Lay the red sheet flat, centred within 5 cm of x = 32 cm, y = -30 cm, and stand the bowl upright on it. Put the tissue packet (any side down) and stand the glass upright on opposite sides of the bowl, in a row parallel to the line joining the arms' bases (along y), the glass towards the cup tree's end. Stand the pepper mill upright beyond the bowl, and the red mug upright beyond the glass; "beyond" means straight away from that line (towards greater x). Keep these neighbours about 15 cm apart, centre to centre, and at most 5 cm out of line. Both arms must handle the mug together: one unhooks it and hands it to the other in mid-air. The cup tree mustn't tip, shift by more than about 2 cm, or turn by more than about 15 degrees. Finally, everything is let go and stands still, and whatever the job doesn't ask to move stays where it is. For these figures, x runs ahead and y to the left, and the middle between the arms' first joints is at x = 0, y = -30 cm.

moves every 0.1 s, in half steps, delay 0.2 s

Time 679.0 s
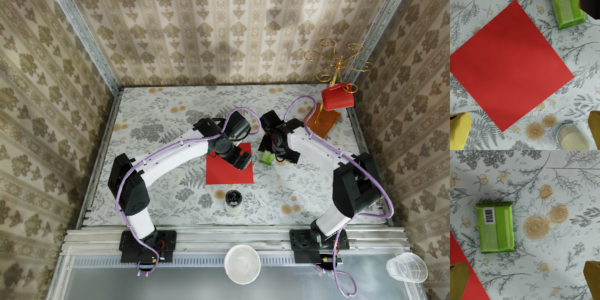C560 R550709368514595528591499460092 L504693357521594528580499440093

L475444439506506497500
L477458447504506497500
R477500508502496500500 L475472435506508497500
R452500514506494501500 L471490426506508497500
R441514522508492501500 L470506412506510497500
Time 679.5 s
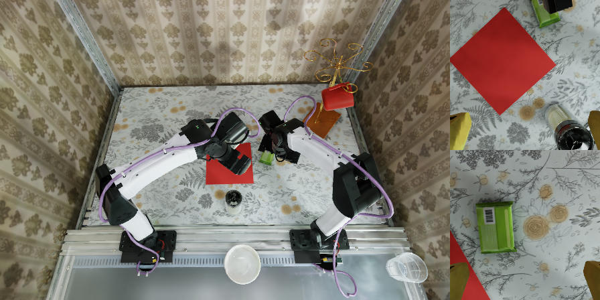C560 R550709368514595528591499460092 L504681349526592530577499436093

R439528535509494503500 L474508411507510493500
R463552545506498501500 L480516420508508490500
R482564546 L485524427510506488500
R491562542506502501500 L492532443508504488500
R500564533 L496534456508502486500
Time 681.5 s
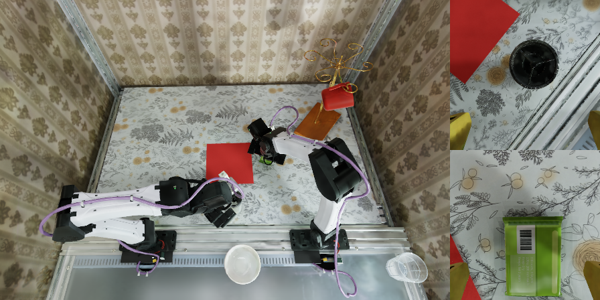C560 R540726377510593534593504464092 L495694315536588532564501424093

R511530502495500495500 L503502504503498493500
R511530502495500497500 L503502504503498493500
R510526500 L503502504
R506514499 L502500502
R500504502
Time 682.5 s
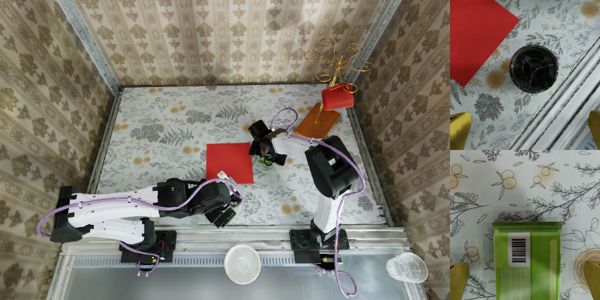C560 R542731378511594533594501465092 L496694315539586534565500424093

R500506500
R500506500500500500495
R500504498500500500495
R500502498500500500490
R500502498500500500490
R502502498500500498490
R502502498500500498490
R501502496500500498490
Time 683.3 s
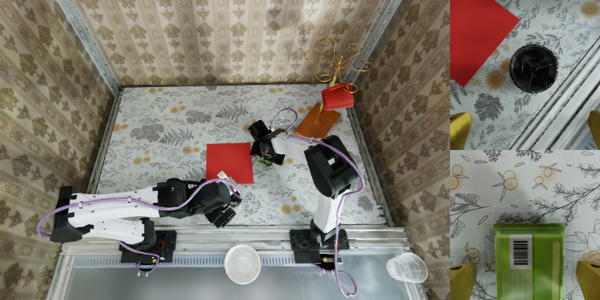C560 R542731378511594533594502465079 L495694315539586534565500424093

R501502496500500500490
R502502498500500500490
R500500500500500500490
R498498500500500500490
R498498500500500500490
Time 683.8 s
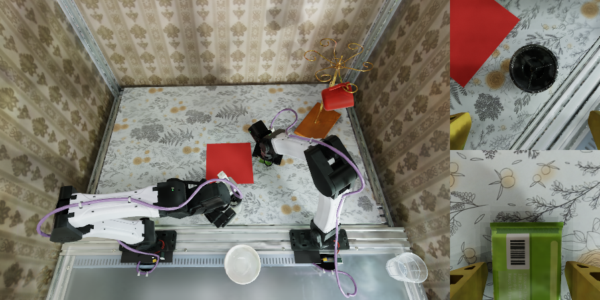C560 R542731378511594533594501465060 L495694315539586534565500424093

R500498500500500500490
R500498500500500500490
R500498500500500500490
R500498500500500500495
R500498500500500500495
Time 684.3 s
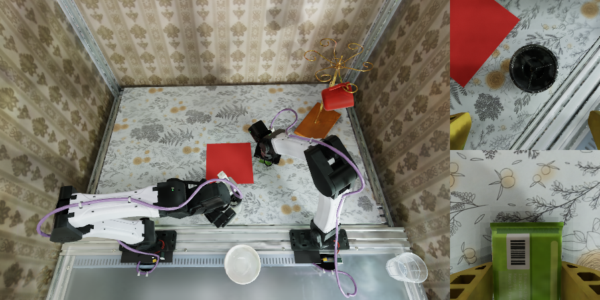C560 R542731378511594533594501465047 L495694315539586534565500424093

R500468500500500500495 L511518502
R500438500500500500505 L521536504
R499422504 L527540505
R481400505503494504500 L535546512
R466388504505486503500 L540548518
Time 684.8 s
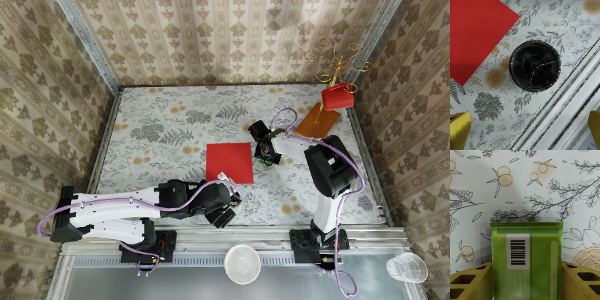C560 R542730377512594531594500465047 L495696315538586533565501424093

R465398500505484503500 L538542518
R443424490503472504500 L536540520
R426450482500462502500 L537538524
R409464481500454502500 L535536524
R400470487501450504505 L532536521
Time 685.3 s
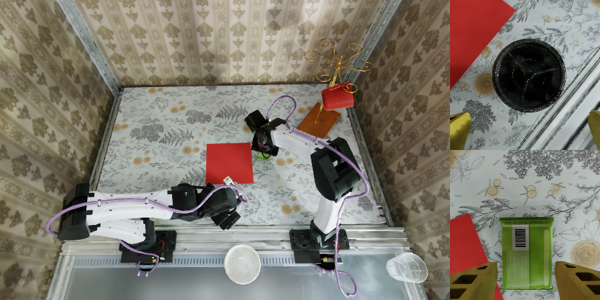C560 R537718379510594534596500472044 L499705316537586533565501424093

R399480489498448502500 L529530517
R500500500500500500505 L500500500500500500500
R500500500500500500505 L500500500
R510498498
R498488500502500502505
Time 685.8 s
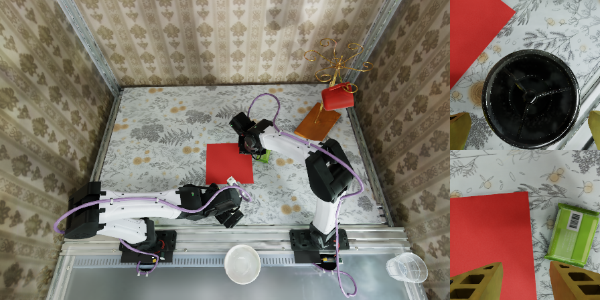C560 R524715377503593536600500494036 L501710318537586534566501425093

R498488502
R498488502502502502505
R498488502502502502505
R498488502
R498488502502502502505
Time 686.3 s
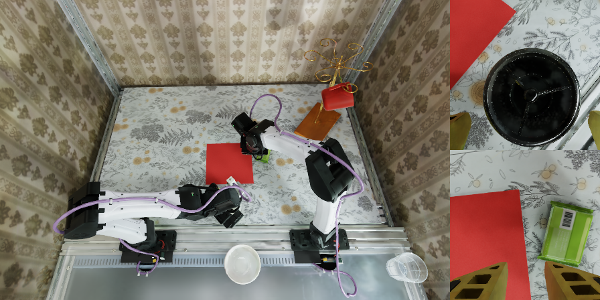C560 R525716377504594535600499493028 L501710318537586534566501425093

R498488502
R498488502502502502505
R498488502503500504505 L504498499
R496488503 L504498499
R496488503503500504505 L504498501
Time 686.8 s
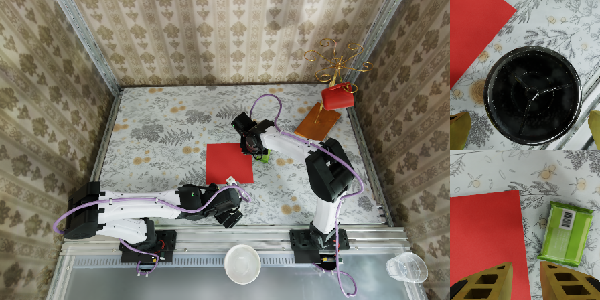C560 R525716377504594535600499492020 L501710318537586534566502425093

R496490503 L504498501
R496490503502500502505 L504498499
R496490503502500502505
R498490502
R498494500502500502505
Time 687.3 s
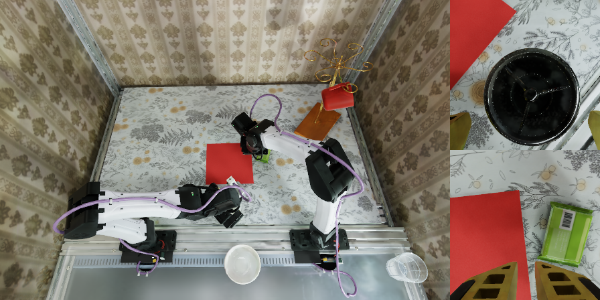C560 R525716377504594535600499492013 L501710318537586534566501425093

hold
R500502498500500500505
R502504498498500498505
R502504498
R502504498498500498505
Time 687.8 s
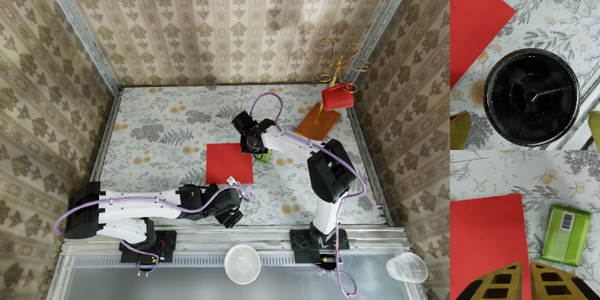C560 R525714377502593537600500492004 L501710318537586534566502425093

R500504500
R500504500500500500505
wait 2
R524512496498512498540 L505506503
R547520492496526499540 L509512507500500498500
R567532490494536499540 L514516510
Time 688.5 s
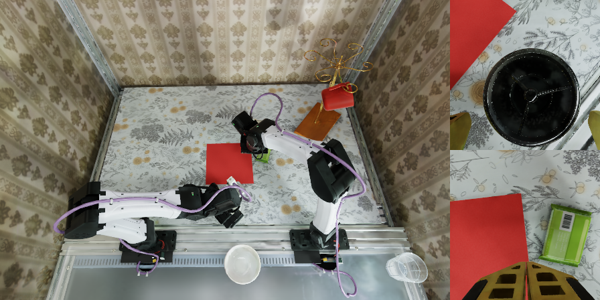C560 R525714377502593537600501492008 L501710318537586534566502425093

R583544490491540497531 L520516513501502494500
R570550496493532497522 L523518514501502494500
R549550500496522499507 L522520512501504494500
R525548504500510500500 L520522511499504494500
R516550507 L520522511499504494500
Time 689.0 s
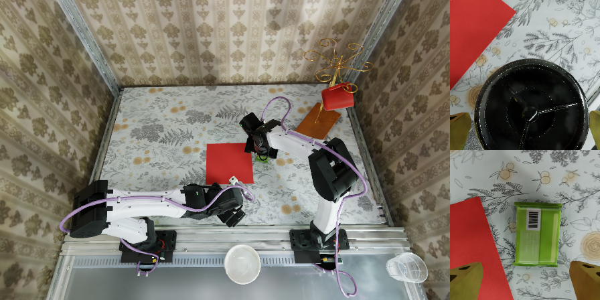C560 R535719376509594532597499474069 L503713320536587535566502425093

R514552510 L514520508499504494500
R514554510 L507516505
R513558506 L502512502
R514562502493502495500 L498514500
R516560499493502495500 L496514499
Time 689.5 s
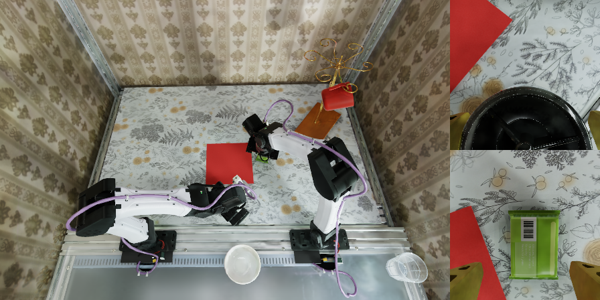C560 R536722379508594534596502471070 L506714322538586535566501425093

R516558499493500495500 L496514499
R518556499493500495500 L496512499
R518558497493500495500 L498506498
R515554495493500495500
R515550491493500495500
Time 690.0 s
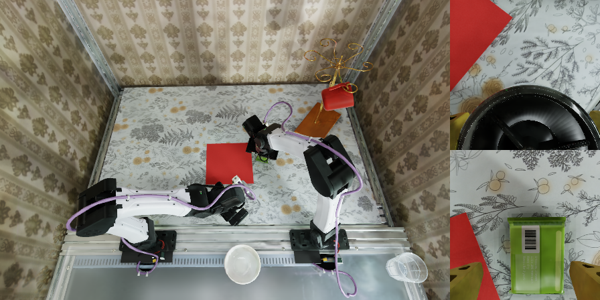C560 R536726380508594534595502470070 L506716322539586534565501424093

R515544491493498495500
R516542489493498493500
R516542489493498493500
R516542489493498493500
R515536491493498495500
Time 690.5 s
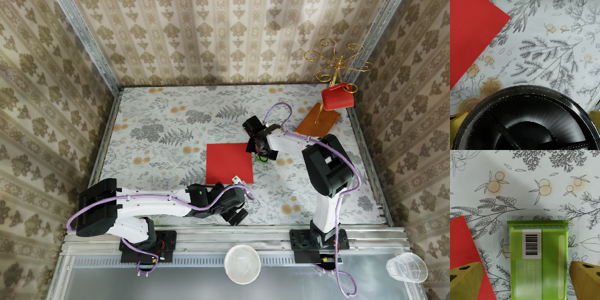C560 R536727381508594534595503470070 L506716322539586534565500424093

R510520496
R504508499
R504506497
R503506495
R503506495
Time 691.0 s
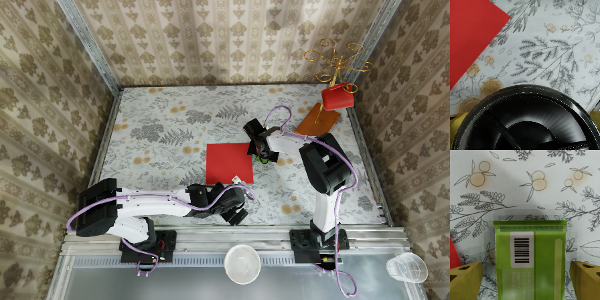C560 R537731380510594533595500470070 L506716322539586534565500424093

R503506493
R503506493
R503506493
R503506493
R503506493
R503506493
R503506493498502498495
R503506493498502498495
R503506493496502499495
R503506493496500499495
R503506493496500499495
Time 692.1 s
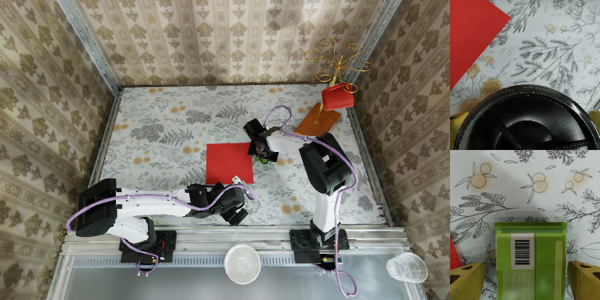C560 R537731380510594533596500471065 L506716322539585534565500424093

R503506493496500499495
R503506491496500499495
R501506492496500499495
R499506494496500501495
R499506494496500501495
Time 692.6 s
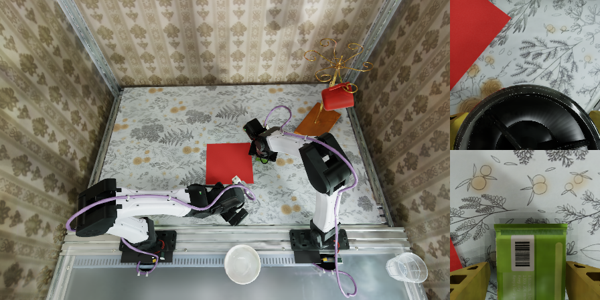C560 R538731381510594534596500470057 L506716322540585534565500424093

R499504494496500501495
R499504494496500501495
R499504492496500501495
R499504492496500501495
R501504492496500501495
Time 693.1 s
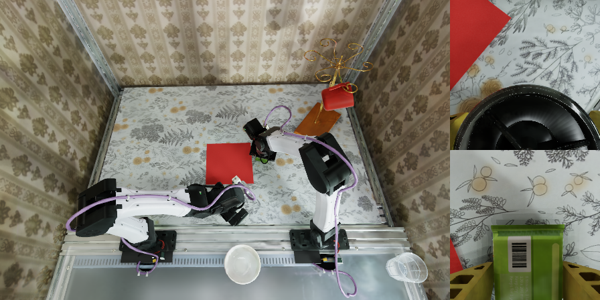C560 R538731381510594534596500470049 L506716322539585534565500424093

R501504494496500499495
R501504494496500499495
R501504494496500499508
R501504494
R501504494
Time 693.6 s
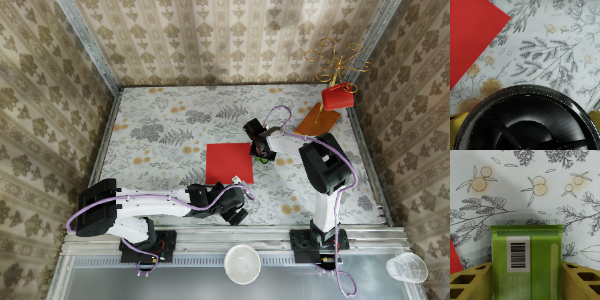C560 R538731381510594534596500470048 L506716322540585534565500424093

R501504494
R501504494
R501504494
R501504494
R501504494
R501504494
R501504494
R501504494
R501504494
R501504494
R499486494
R497468492
R474460490498488498500
R450454490498476500500
R420454498505464503500
R395454504507454507500
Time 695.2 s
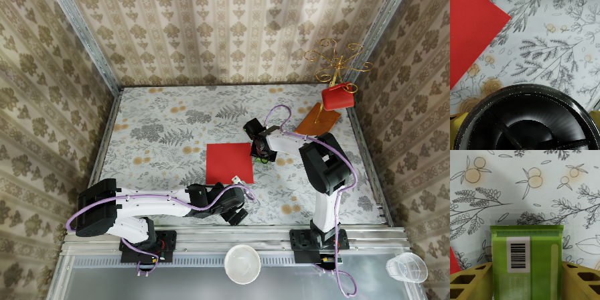C560 R538731379511595530596497472048 L506716322539585534565500424093

R384456510512448508500
R383456514512448508500
R383456516514448508500
R381454515514448510500
R380456511512446510500
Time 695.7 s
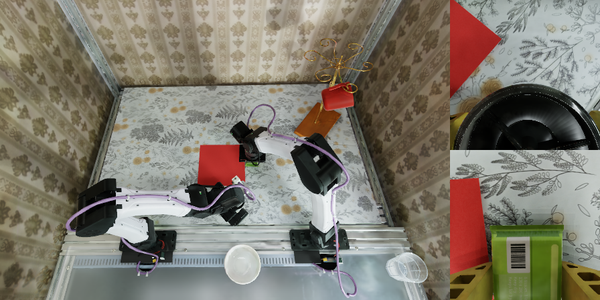C560 R523731375504596528600496498048 L506716322539585534565500424093

R380454509512446510500
R380454509512446512500
R379454507512446512500
R379454505512446512500
R377454503510446512500
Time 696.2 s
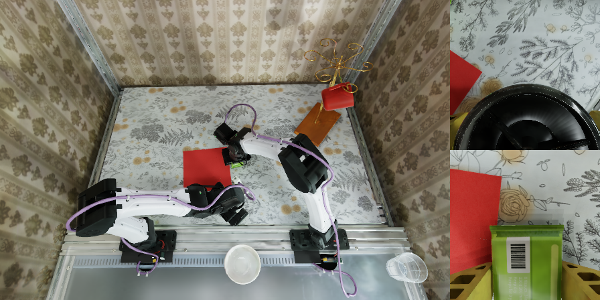C560 R506731374495596527596497528048 L506716322539585534565500424093

R376454501510446512500
R376456497510446512500
R377456495508446511500
R379456493508444511500
R389456493508450511500
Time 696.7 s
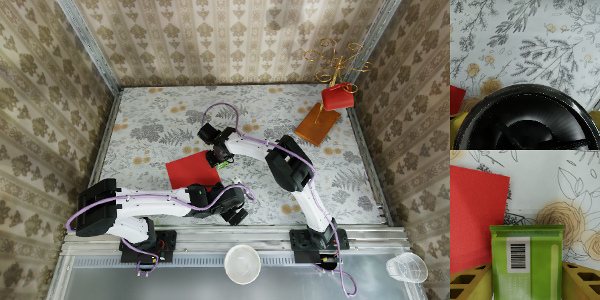C560 R488730373486596524583498555048 L506716322539585534565500424093

R403460488508454511500
R419460490508462511500
R428464492506466511500
R436470493506472511500
R438474493506476511500
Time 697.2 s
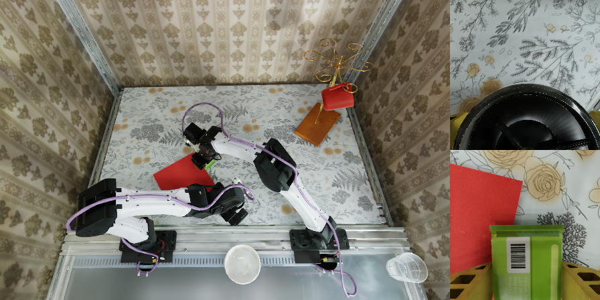C560 R473730372480596519567499574048 L506716322539585534565500424093

R446482491506480511500
R452488490506484511500
R456492489506486511500
R456496489506488511500
R458502489506490511500
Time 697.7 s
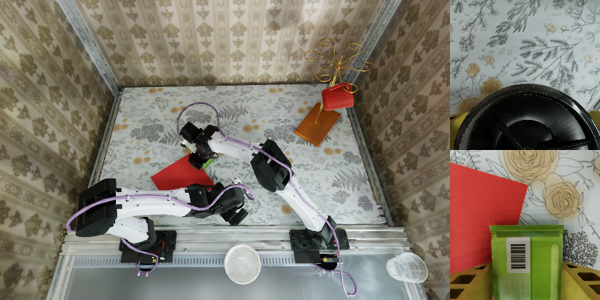C560 R470731373479596518561499579048 L506716322539585534565500424093

R458506489506490511500
R458508489506490511500
R458508489504490511500
R458506489504490511500
R459506489504492511500
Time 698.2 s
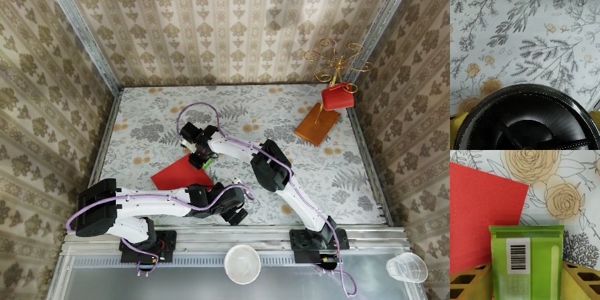C560 R470731373479596518560499580048 L506716322539585534565500424093

R459506487504492511500
R459506489504492511500
R461506488504492510500
R463506488504492510500
R465506488504492510500
R472506489503494508500
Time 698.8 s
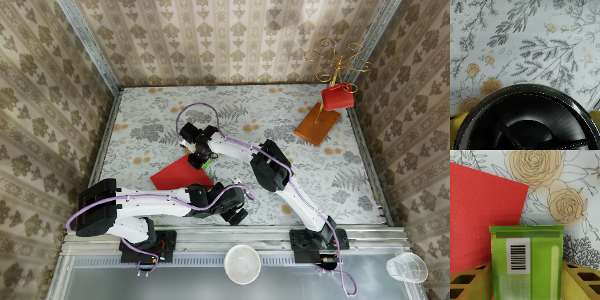C560 R469731373477596518560499580048 L506716322539586534565500424093

R478508490501496506500
R480506491501496504500
R480506491501496504500
R480506491501496504500
R482506491501496504500
R482506491501496504500
R482506491501496504500
R482506491501496504500
R482506491501496504500
R484506491
R486508490
